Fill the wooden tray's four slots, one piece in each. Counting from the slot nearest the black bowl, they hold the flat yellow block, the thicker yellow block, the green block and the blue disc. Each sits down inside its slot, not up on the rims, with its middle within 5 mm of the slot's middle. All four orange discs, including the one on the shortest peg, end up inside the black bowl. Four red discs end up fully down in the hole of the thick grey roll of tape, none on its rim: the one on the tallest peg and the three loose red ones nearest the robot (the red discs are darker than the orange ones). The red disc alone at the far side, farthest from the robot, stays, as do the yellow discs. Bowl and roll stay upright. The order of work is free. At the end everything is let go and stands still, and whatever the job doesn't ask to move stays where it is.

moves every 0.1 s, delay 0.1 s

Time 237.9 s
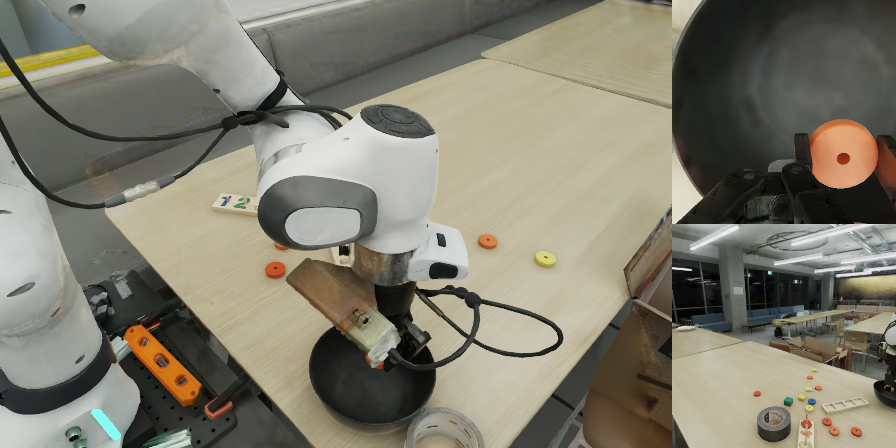C536 R519635353501600500434500575036e432491343

R502528500
R503513500
R503503501
R502499503
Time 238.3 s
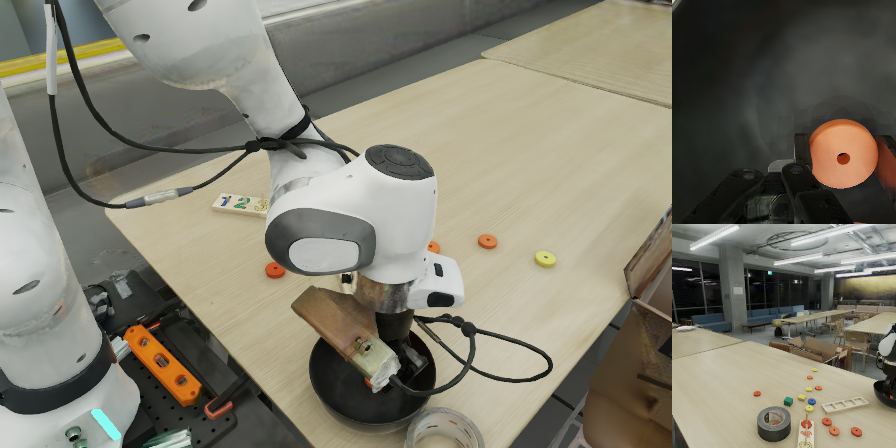C536 R520642352499600498434501575036e440492349

R500498503
R499499503
R499499503
R499499502
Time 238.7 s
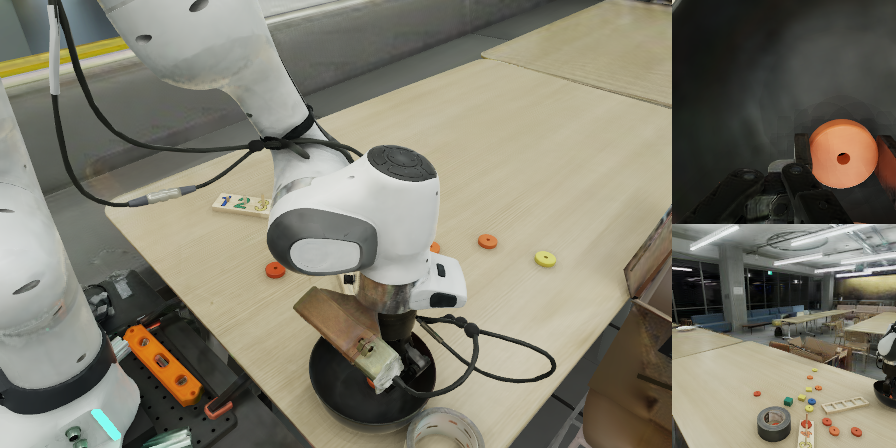C536 R520642352500600499433501575036e441493350

R499499502
R499499502
R499499501
hold
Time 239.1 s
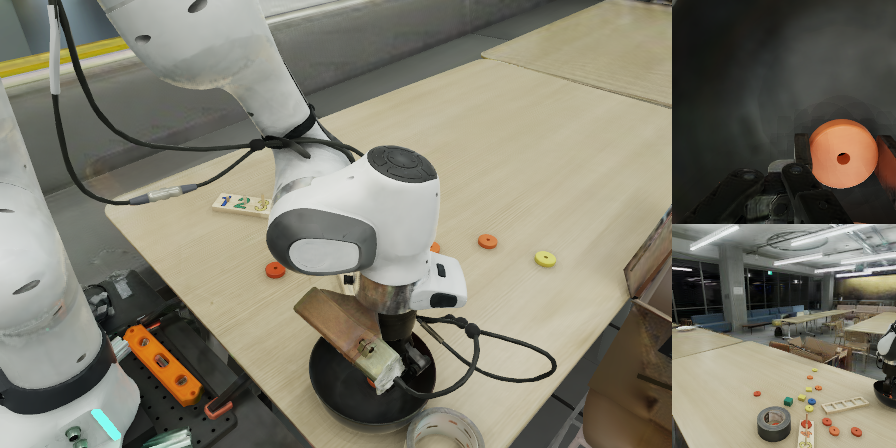C536 R520642353500600500433500574036e441492350

hold
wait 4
R498500500
R498500500
hold
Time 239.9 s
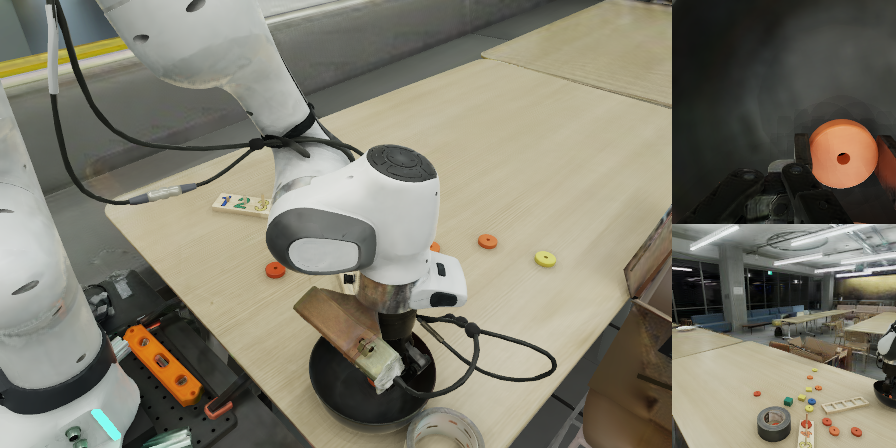C536 R520642353500600500433500574036e440492349

hold
hold
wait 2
R500500500500500500519
R500500500500500500519
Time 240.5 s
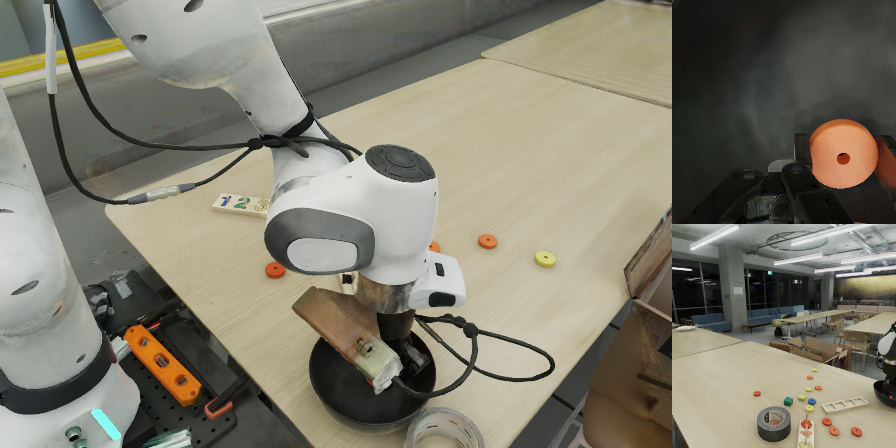C536 R520642353500600500433500574036e440492349

R500500500500500500519
R500500500500500500512
hold
hold
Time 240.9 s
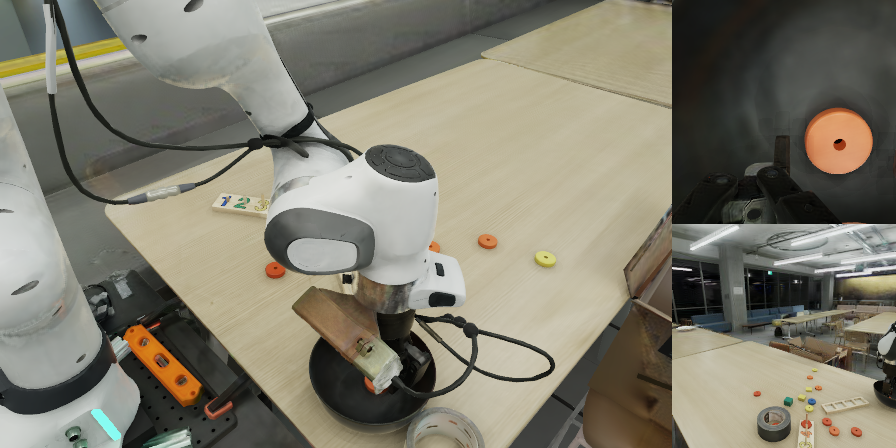C536 R520642353500600500433500574056e440492349

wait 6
R500492500
R500485500
R501468501
R500453503
R508445515
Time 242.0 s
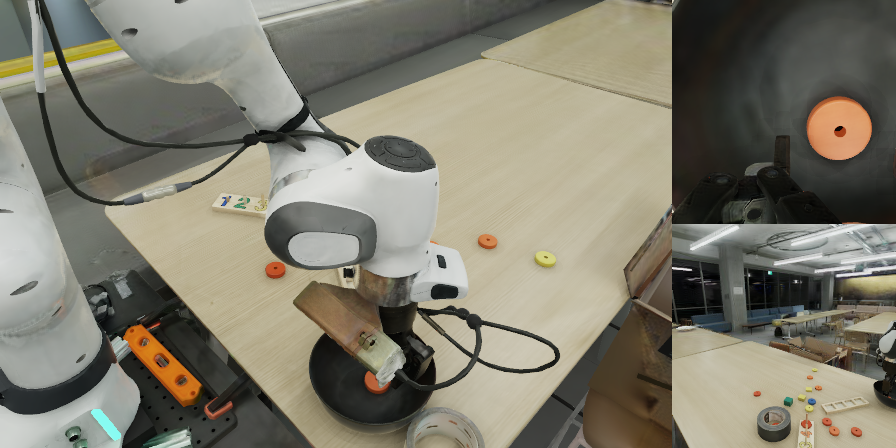C536 R521634354501600500432501573055e434491346

R518441526
R532455543
R542472555498502502500
R549490565497502503500
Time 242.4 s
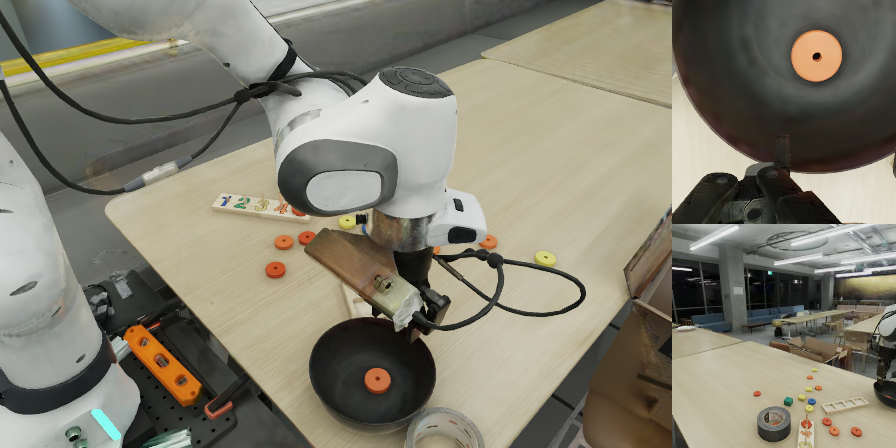C536 R529619366504600504432500574055e431490345

R554502572496502504500
R559510573495502505500
R562513574495502505500
R564513574496502505500
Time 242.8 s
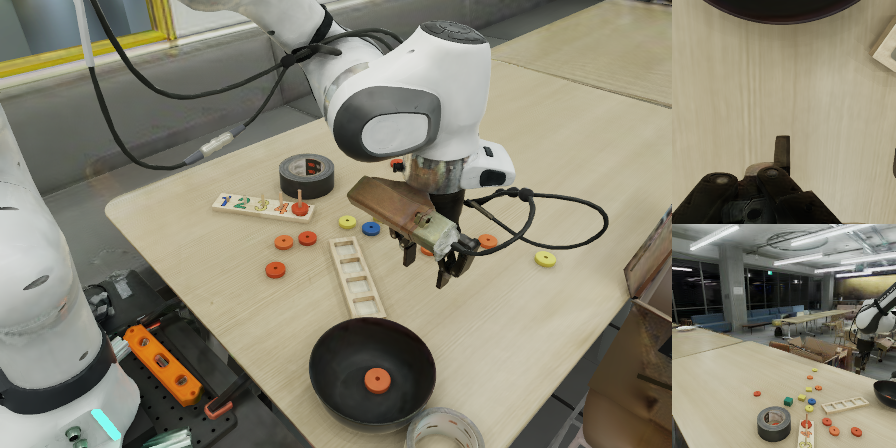C536 R542618385504600503432500574055e440493355

R564512574496502504500
R564510574496502504500
R564510576496502504500
R563516576497501503500
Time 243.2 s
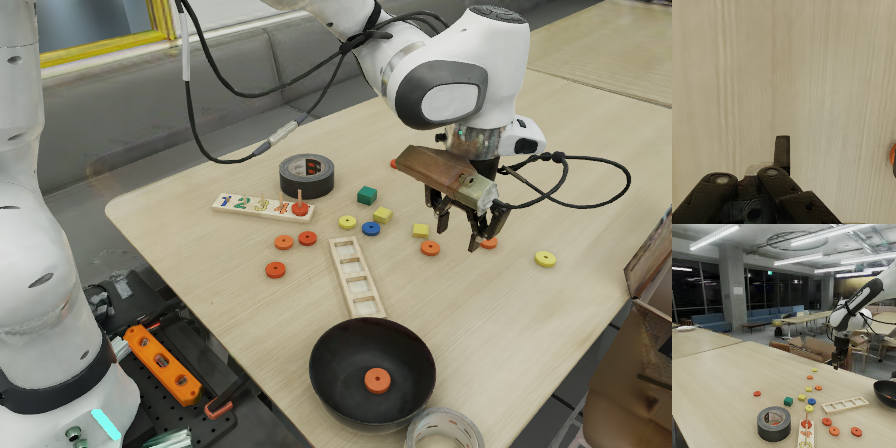C536 R558618406503600503433500574055e454502369

R563523577497501503500
R556538568497501503500
R550550560497502503500
R537551542497502503500
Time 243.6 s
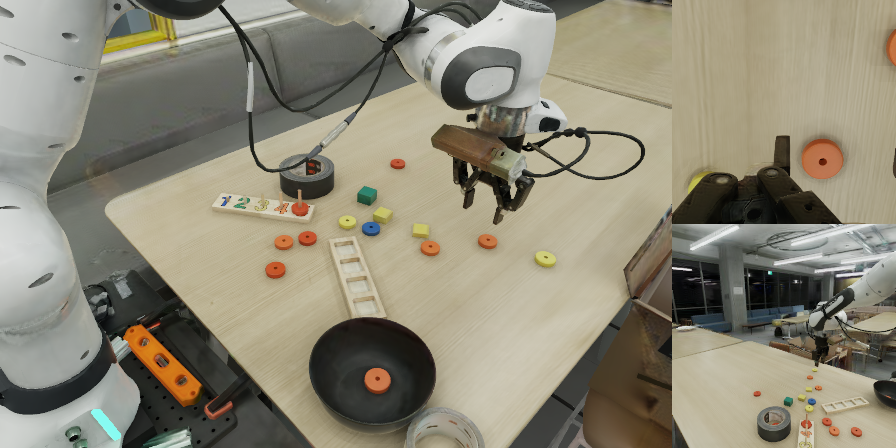C536 R574626427503600502432500574055e467518381

R527546528497502503500
R516530517498501503500
R509515511498501503500
R504505508499501502500
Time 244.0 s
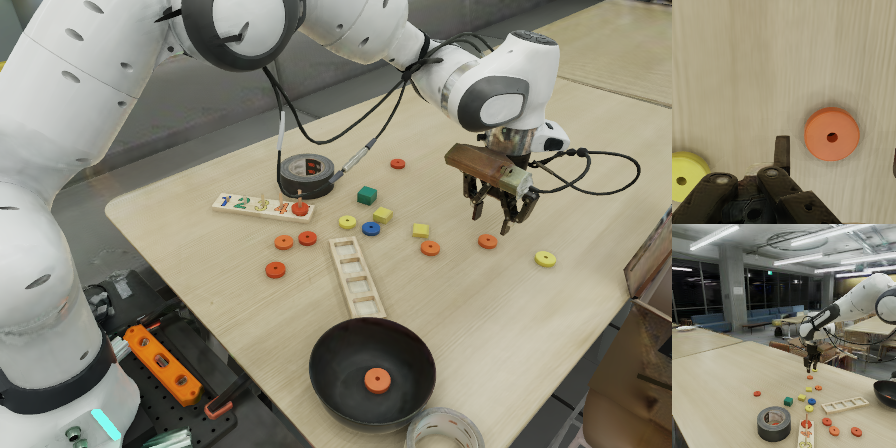C536 R579635431502600501432501574055e473528386

R501502507499501502500
R499502506499502503500
R497504506499502503500
R499505505
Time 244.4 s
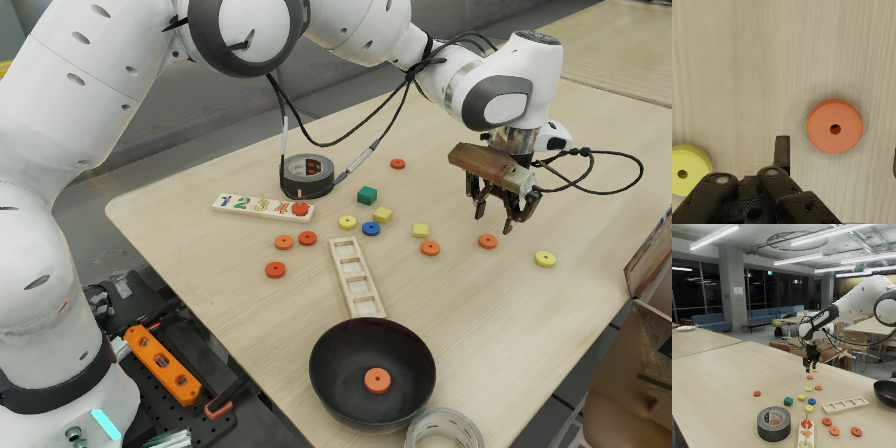C536 R579634432501600501433500574055e474529386

R500505504
R500504502
R500502501
hold
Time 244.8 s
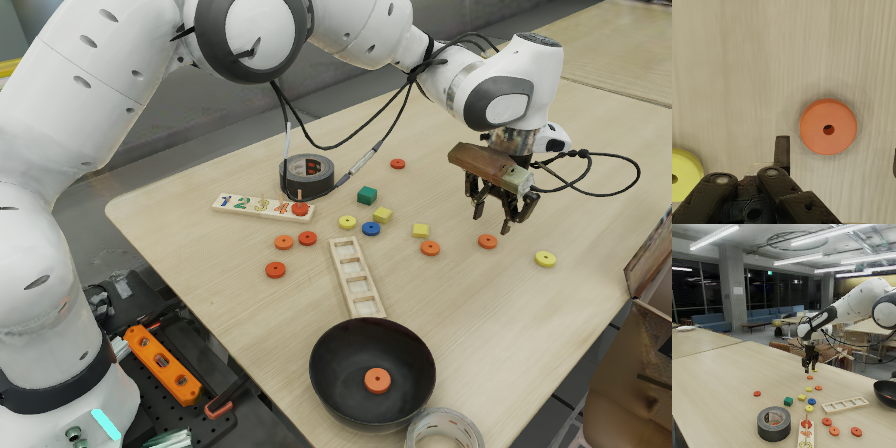C536 R580636433500600500434500575055e475531387

hold
R499498499
R499498499
R499499498
R499499498
R499499498
R499499499
R499499499
R501504500
R503508501
R503517501
R503525500
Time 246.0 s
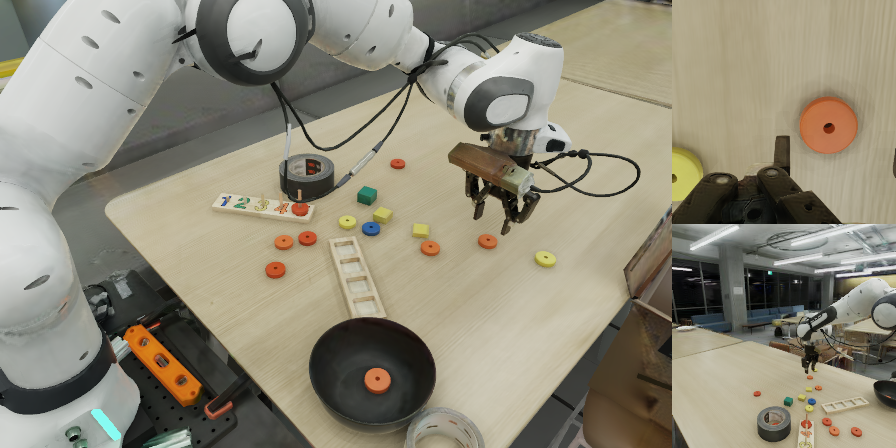C536 R580636433500600500434500575055e476532387

R504528500
R505527500
R506520501
R507514502501499497500
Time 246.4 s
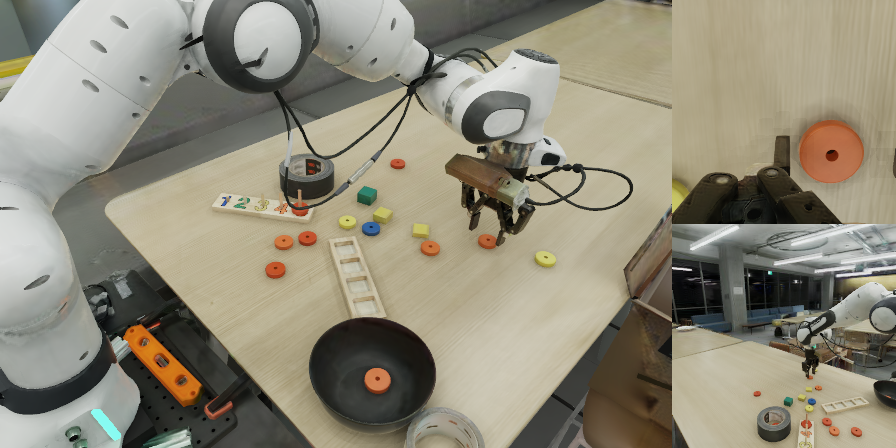C536 R578643432498600499434499575055e476534388

R507509502501499497500
R507506503501499497500
R506505503501499497500
R506505503501499497500
R506505503501499498500
R506506503
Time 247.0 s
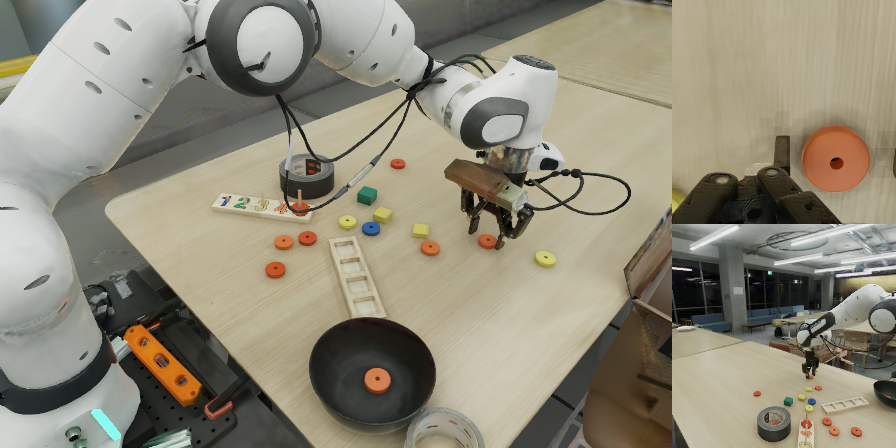C536 R579644432498600499434500575055e477535388

R505505502501499498460
R504504502501499498460
R502502502501499499460
R501501501501499500460
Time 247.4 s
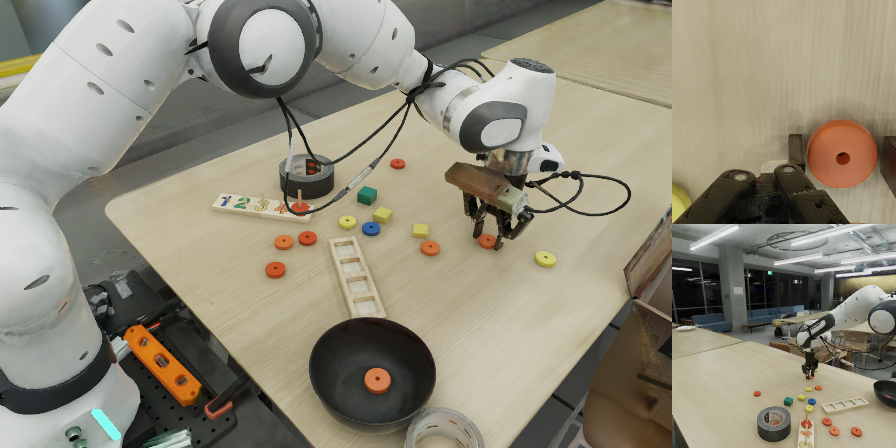C536 R580645433500600499434501575036e477536388

R500500500500499500464
R500500499500499501464
R500500499500499500464
hold
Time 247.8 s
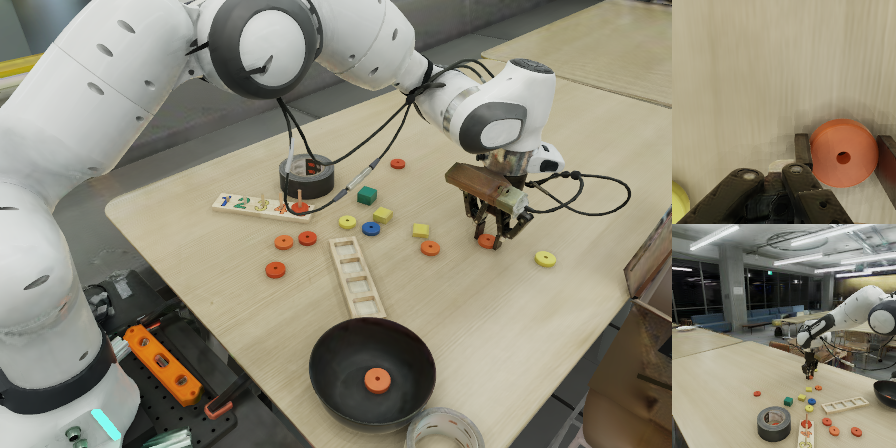C536 R580645433500600500433500575036e477536388

hold
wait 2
R497492497
R495484494
R485465481
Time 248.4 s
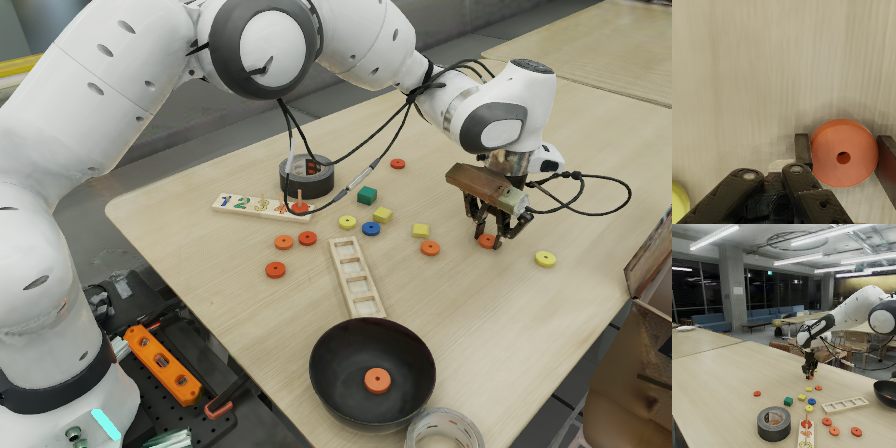C536 R580645433501600500433500574036e476533387

R474448467
R457438447
R443435432
R430450422
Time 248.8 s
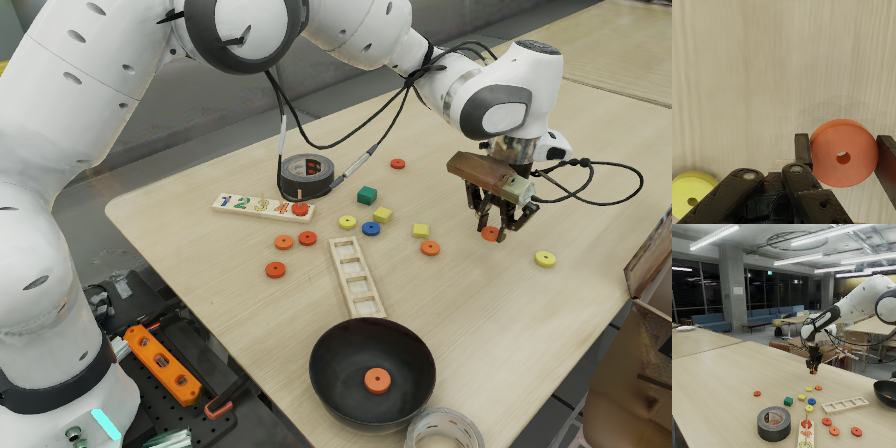C536 R577632423501600500433501574036e471523382

R421466419
R417483419
R416493420
R418496422
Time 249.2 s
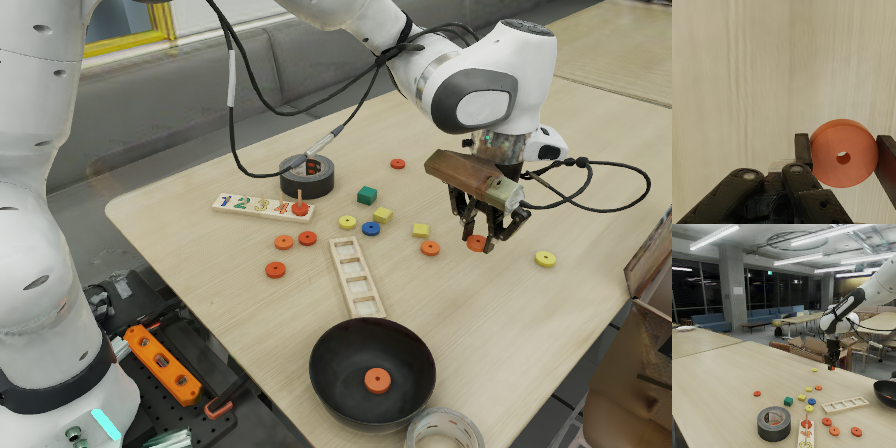C536 R557624397500600499433501574036e456503368

R420496423
R422495425
R424494426
R425494427
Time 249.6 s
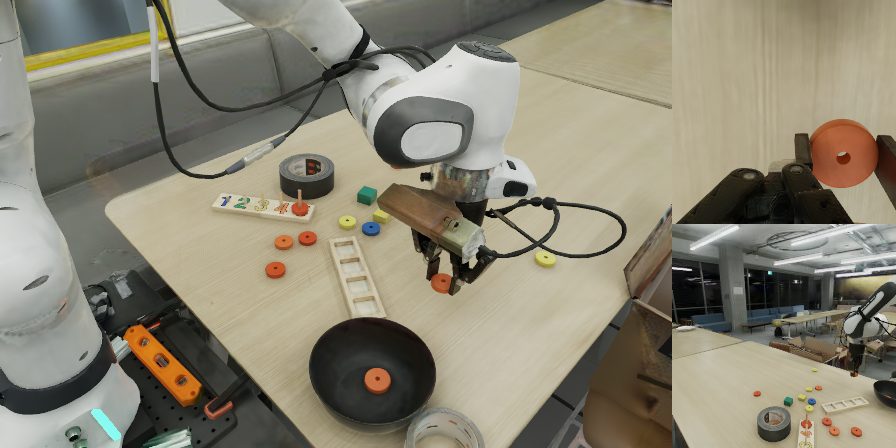C536 R541625377500600497433502574036e444495357

R426494428503500500490
R430505432503500499490
R434516437504500499490
R446533453503500499490
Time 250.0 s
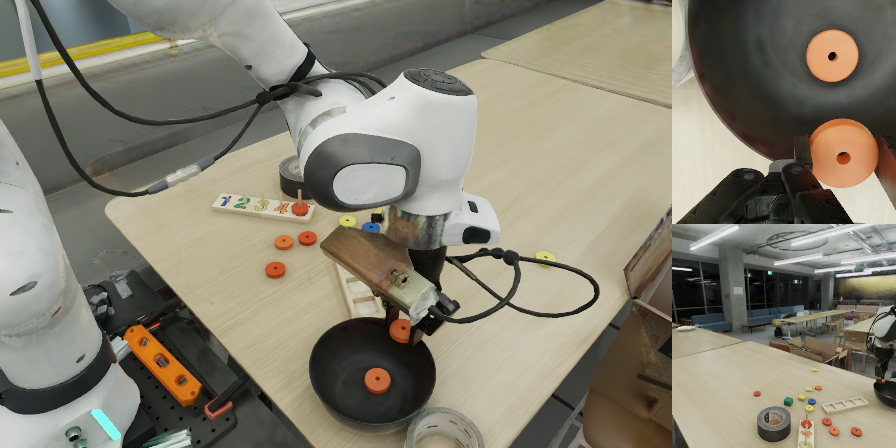C536 R522627352499600498433501575036e431490344

R457545467503500499490
R473544483
R484539493
R493526498
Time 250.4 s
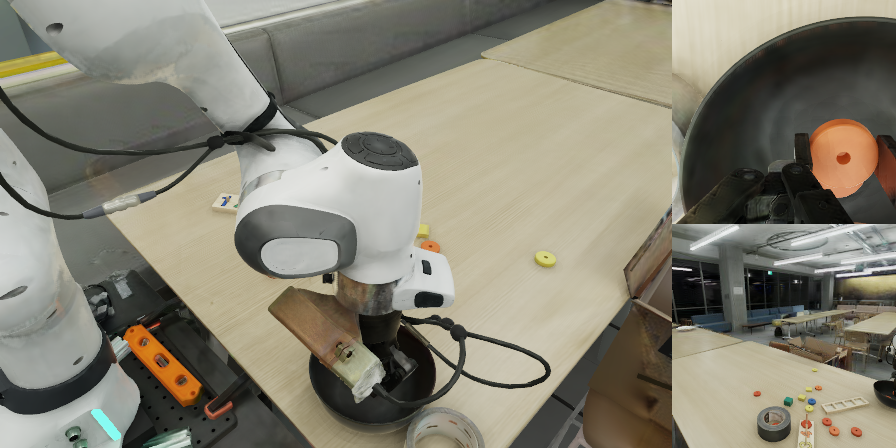C536 R513637345501600500433500574036e430490341

R497516500
R499509500
R499504501
R499503501
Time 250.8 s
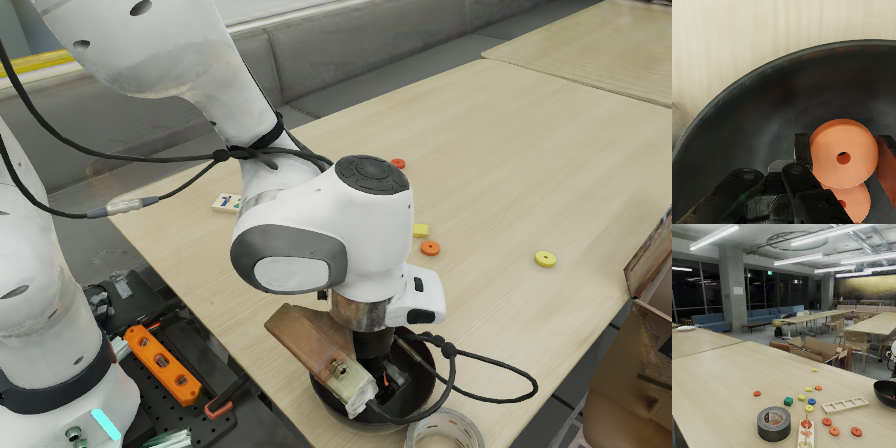C536 R513641345500600499432501574036e434491343

R499502501
R499502501
R499502500
hold
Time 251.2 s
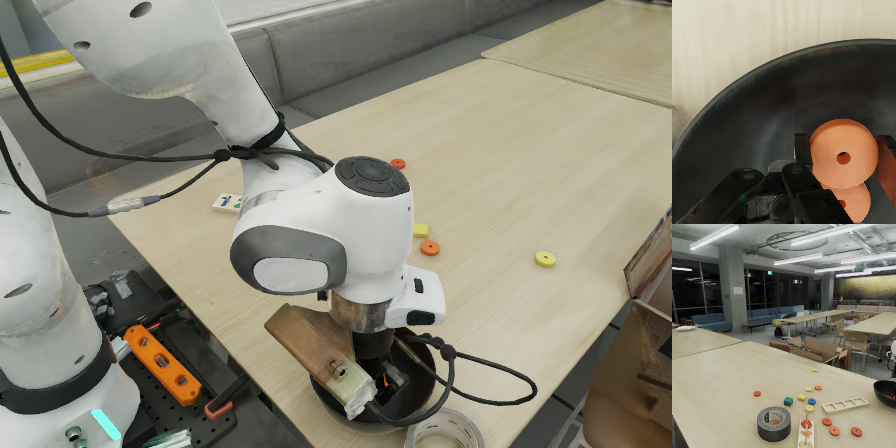C536 R513641345500600500433500574036e434491343

hold
hold
hold
hold
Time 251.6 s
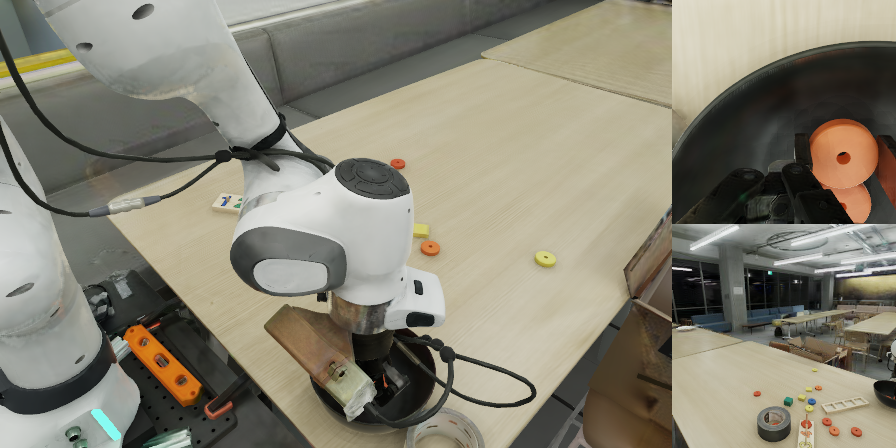C536 R513641345500600500433500575036e434491343

hold
R500500500500500500518
R500500500500500500518
R500500500500500500518
R500500500500500500512
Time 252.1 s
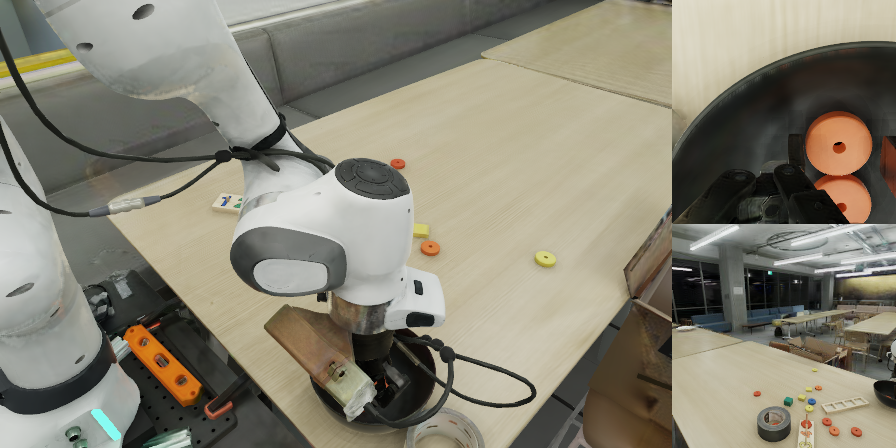C536 R513641345500600500433500575053e434491343

hold
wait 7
R500492501
R500485501
R496467507
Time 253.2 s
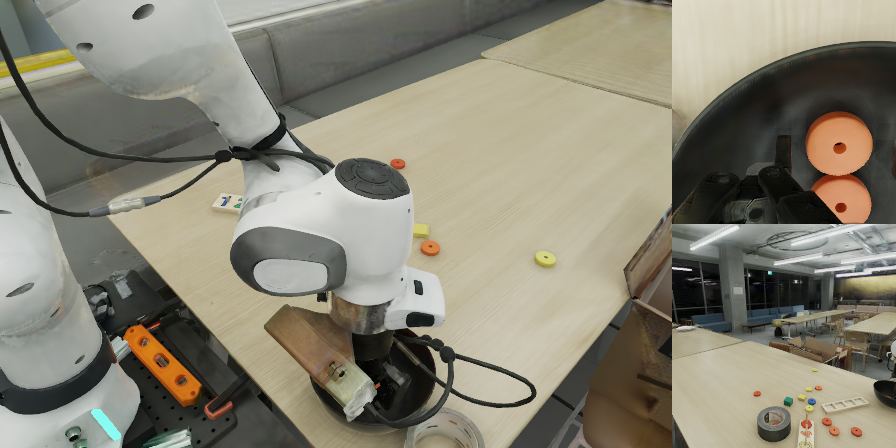C536 R513641345501600500433500574054e432491342

R491450513
R481437530
R473428543
R462436556
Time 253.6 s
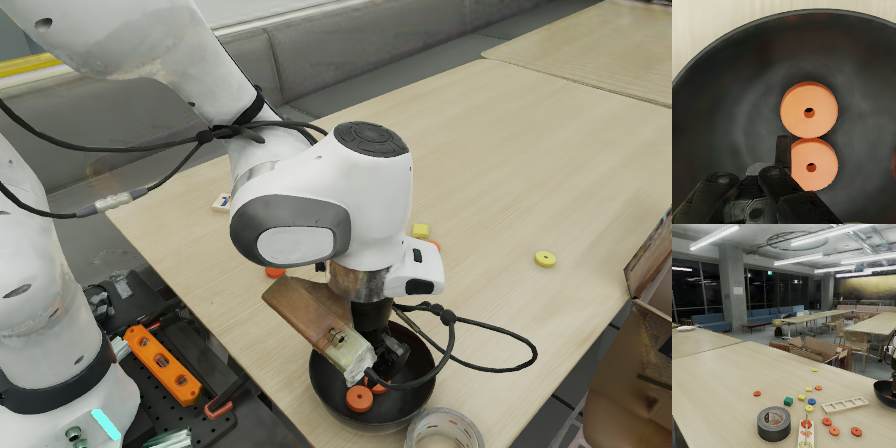C536 R511629354500600501432499573054e421490337

R454448563
R449468566
R448483568498502500500
R448495569498503501500
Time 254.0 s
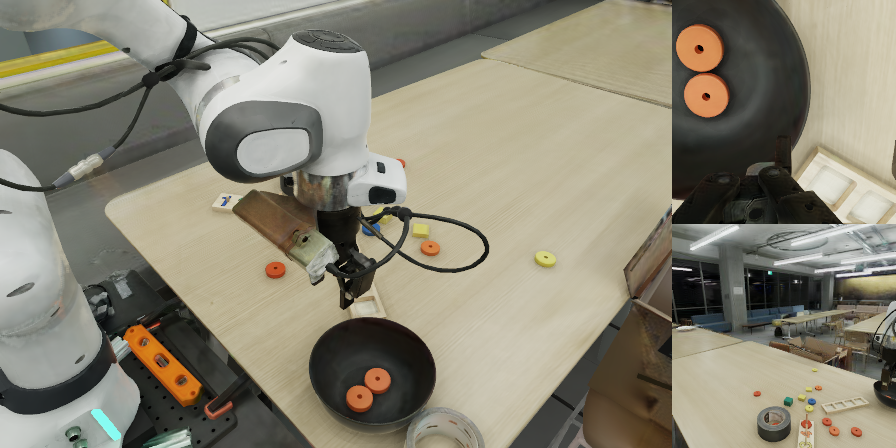C536 R500617376501600502431500573054e407491331

R449502569498503501500
R452516568498503501500
R455528567498503501500
R464543558498503500500
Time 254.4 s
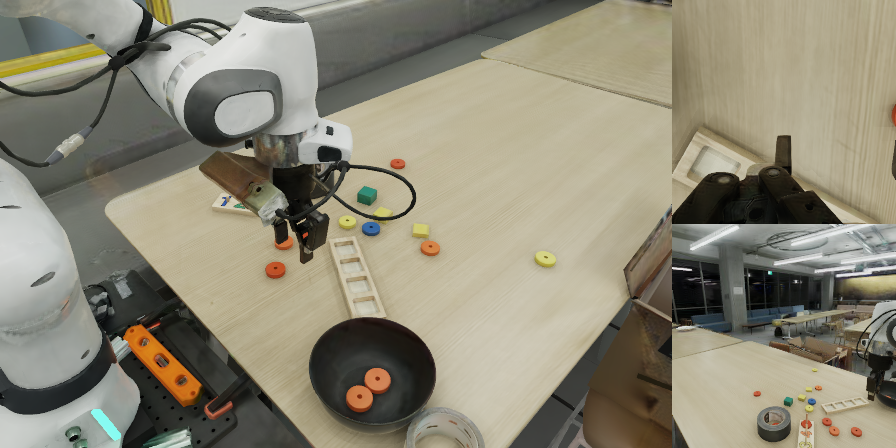C536 R485619398501600502432499573054e408490333

R471553550498503501500
R482550533497503501500
R490543521497503501500
R497527511498503501500
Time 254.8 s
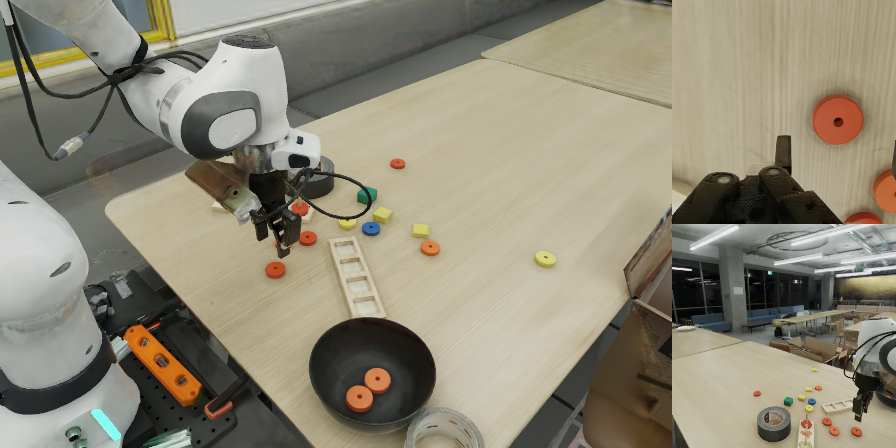C536 R476633410501600501432500573054e417489343

R501513507
R503503506
R503498505
R502497505
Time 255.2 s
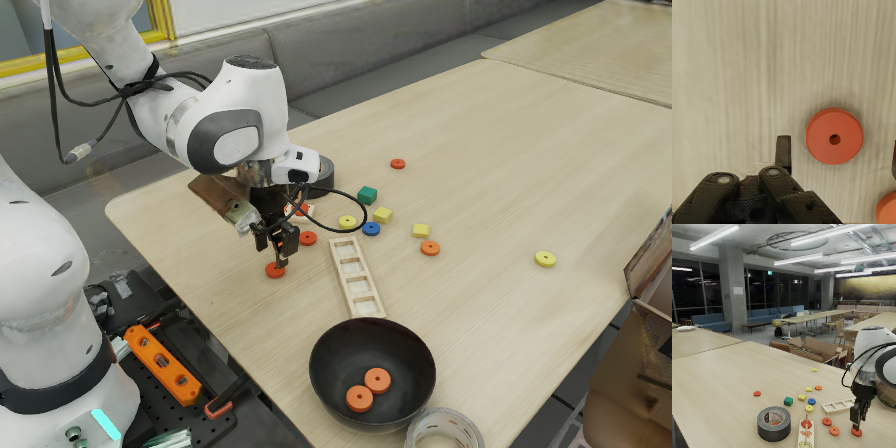C536 R476636411500600501432499574054e421489349

R501498503
hold
hold
R498501499
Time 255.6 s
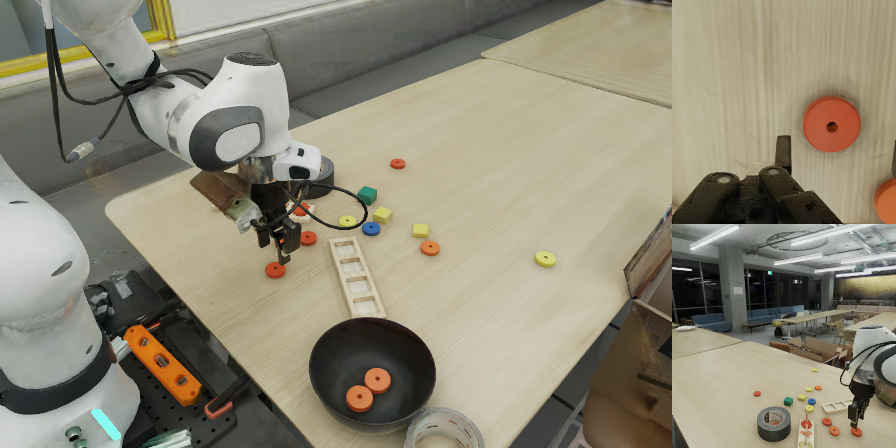C536 R477636412501600501434500575054e421489349

R499500499
R499500498
hold
hold
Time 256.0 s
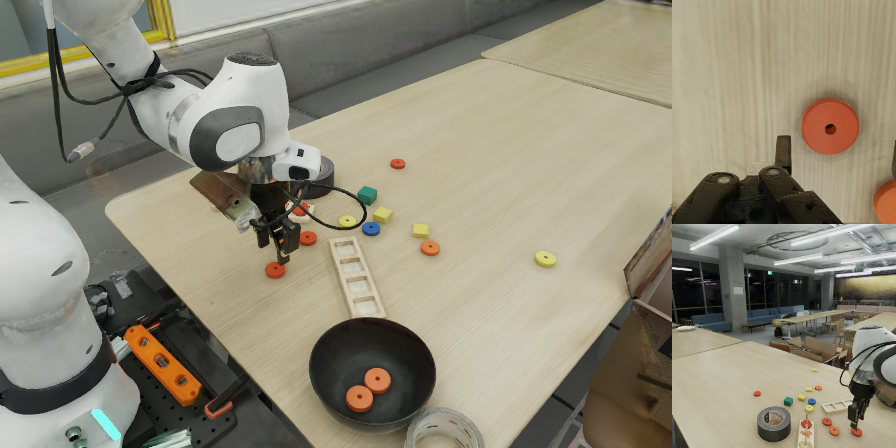C536 R477636412500600501434500575054e421489350

hold
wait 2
R502504501
R503508503
R503516503
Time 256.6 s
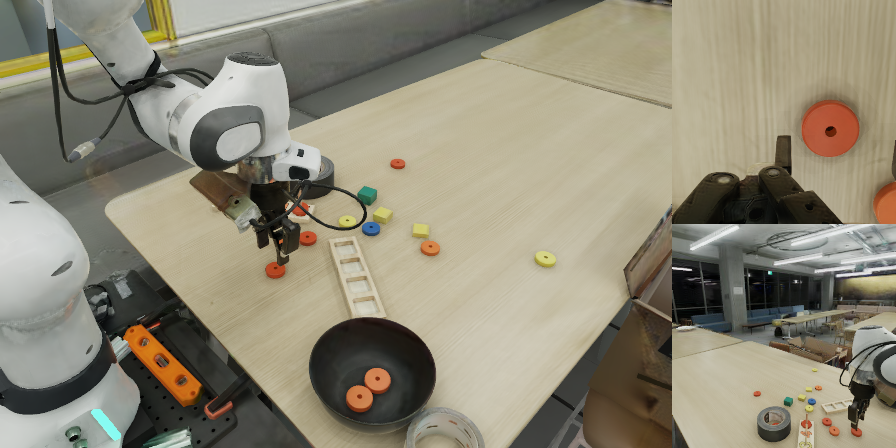C536 R476636412500600500434500575054e422489351

R503523503
R503525502
R502525502
R502518501
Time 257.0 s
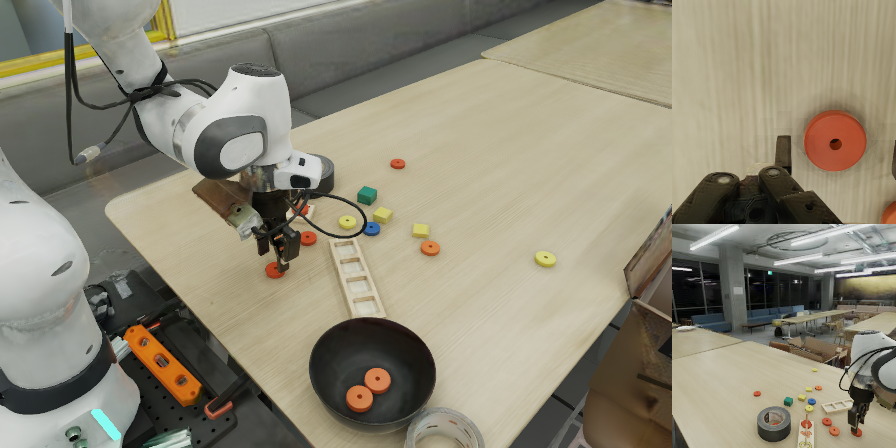C536 R476642411499600499434500575054e425490354

R501512501
R502507502
R503504503
R503503503
